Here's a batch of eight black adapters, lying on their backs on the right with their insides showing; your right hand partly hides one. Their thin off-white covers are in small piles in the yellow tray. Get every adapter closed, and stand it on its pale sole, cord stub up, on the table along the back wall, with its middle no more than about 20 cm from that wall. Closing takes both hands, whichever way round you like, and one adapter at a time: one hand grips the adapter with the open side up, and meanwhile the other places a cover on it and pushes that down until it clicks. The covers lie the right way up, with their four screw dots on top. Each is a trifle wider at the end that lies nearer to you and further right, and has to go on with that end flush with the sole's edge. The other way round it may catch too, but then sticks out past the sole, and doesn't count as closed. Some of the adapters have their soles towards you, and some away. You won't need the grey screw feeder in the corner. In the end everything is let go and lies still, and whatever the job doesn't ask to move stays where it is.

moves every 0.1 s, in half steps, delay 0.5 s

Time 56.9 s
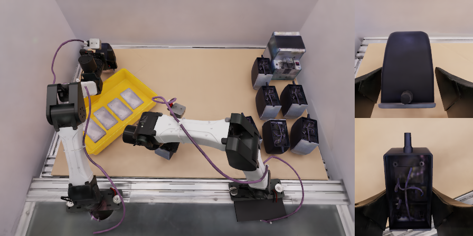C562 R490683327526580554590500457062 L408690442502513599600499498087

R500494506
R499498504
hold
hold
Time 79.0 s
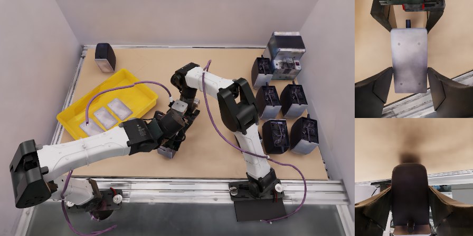C562 R497696341479586454590500457061 L491678328528578556590500456060

L488520497499500508490
L477534487492502514490
L464550477487502521490
L451568465479504530490
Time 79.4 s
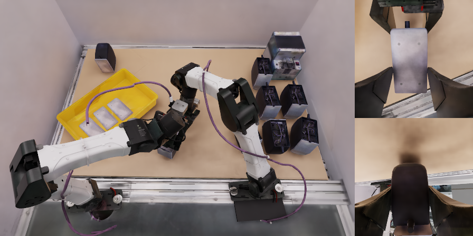C562 R497696341479586454590500457061 L491678328528577557590500456060

L437584453474504539490
L426598444467506545490
L416612436462506552490
L412616434461506553490
L407620430460506555490
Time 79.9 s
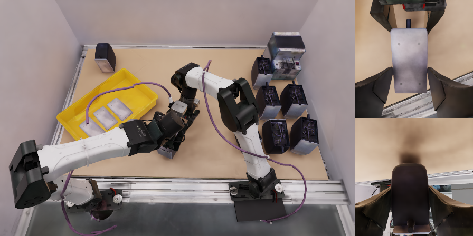C562 R497696341479586454590500457061 L491679328528577557590500456060

L407618430460506555490
L409608431460506555490
L408610433460506555490
L408610433461506553490
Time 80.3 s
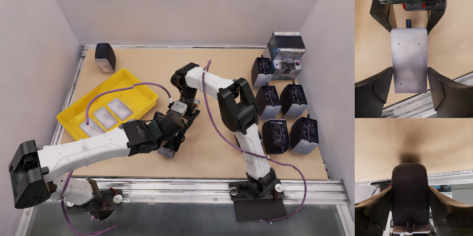C562 R497696341479586454590500457061 L491679328528577557590500456060

L420596442466506547490
L431582451471504540490
L458550470483504526490
L482518491495502513490
L494504498500500506490
L504492506504500500490
L502494505
L502494505
L502494505502500501514
L502494505502500501509
L502494505502500501507
L502494505
L502494505
